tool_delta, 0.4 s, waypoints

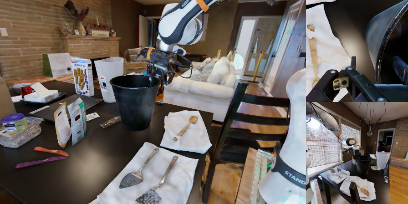R 27 218 701, -15 98 10, -83 -18 53, 63. Camera 483, 1 39 92, 100 -3 0

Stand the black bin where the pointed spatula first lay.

R498504506499499500499
